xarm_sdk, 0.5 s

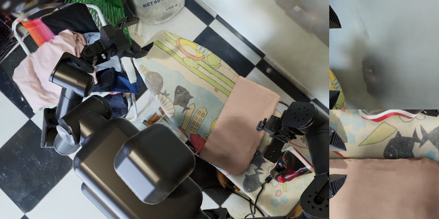R 426 -220 49, 0 1 -100, -27 96 0, 39. L 372 335 193, 93 -26 -24, -28 -96 -4, 94. Camera 77 -18 1221, 12 11 -99, 69 -73 0
right.set_servo_cartesian([425.8, -219.6, 49.5, 179.8, 0.3, -164.5])
right.set_gripper_position(353)
left.set_servo_cartesian([371.9, 334.6, 193.5, -170.6, -75.7, -25.3])
left.set_gripper_position(850)

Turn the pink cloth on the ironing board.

right.set_servo_cartesian([425.6, -220.2, 35.2, 179.8, 0.2, -164.8])
right.set_gripper_position(354)
